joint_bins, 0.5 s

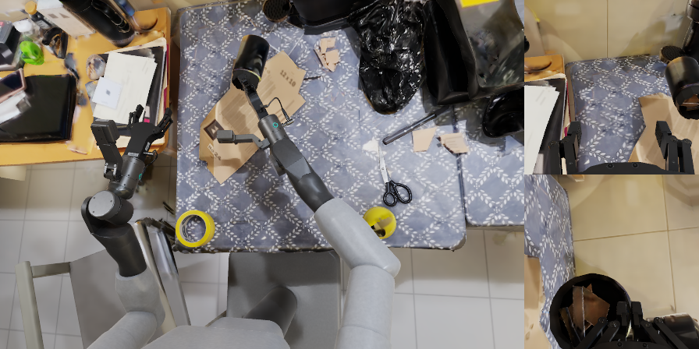R joints 52 11 -72 -51 -26 7 -21, 690 37 147, 87 49 4, 2 -11 99, 5. L joints -10 9 -3 -117 -8 51 -10, 569 231 244, 95 -15 -26, -15 -99 1, 72. Camera 288 -198 956, 16 20 -97, 3 -98 -20

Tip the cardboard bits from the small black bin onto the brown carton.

136 122 101 145 87 154 112 0 128 128 128 128 128 128 128 255
